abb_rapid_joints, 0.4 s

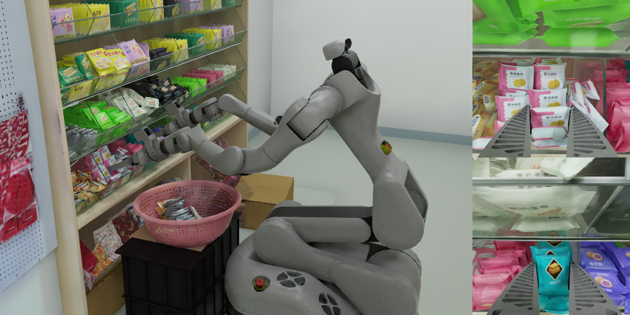R joints -16 -17 -12 -86 34 -54 -19, 826 -241 136, 88 0 -47, -1 -100 0, 60. L joints 8 -5 33 -61 -33 30 36, 833 -1 99, 90 -1 -43, -1 -100 0, 72. Base. Camera -347 1677 858, 35 -87 -34, -93 -37 0
T_ROB_R: MoveAbsJ [-15.7,-17.1,-12.4,-86.2,33.5,-53.6,-18.8], vmax, fine, tool0;
T_ROB_R: g_MoveTo 59.6;
T_ROB_L: MoveAbsJ [8.4,-5.0,32.9,-61.1,-32.9,30.2,36.3], vmax, fine, tool0;
T_ROB_L: g_MoveTo 71.7;
Set_base [0.0,0.0,0.0];

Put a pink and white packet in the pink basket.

T_ROB_R: MoveAbsJ [-15.7,-17.0,-12.5,-86.1,33.2,-53.3,-18.9], vmax, fine, tool0;
T_ROB_R: g_MoveTo 49.9;
T_ROB_L: MoveAbsJ [8.4,-4.9,32.8,-61.3,-32.7,30.2,36.0], vmax, fine, tool0;
T_ROB_L: g_MoveTo 64.2;
Set_base [-0.1,0.0,0.0];
